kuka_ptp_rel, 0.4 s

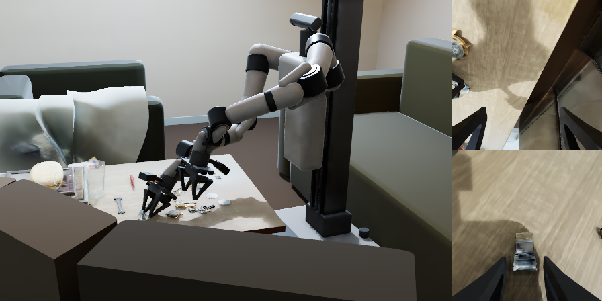R joints -11 -27 -15 -61 -18 40 -3, 611 106 21, 65 31 -69, 43 -90 0, 35. L joints -68 51 -73 -83 -56 -38 -41, 504 237 132, 31 4 -95, -16 99 -1, 69. Camera 943 1685 819, -34 -88 -34, -93 36 0

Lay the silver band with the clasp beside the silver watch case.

R: PTP_REL {A1 -0.74, A2 -0.28, A3 0.76, A4 1.85, A5 -0.16, A6 -1.27, A7 0.04}
R: GRIP(29.2)
L: GRIP(70.5)
